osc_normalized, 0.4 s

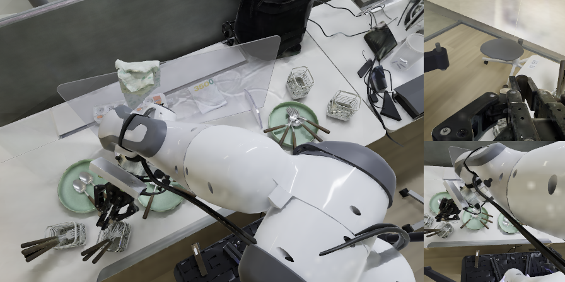R 329 396 304, -47 78 -41, 84 54 6, 15. Camera 138 173 1039, 34 -17 -92, -45 -89 0

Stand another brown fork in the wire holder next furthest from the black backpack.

[-0.015, 0.196, 0.017, 0.078, 0.043, -0.028, 0.99]
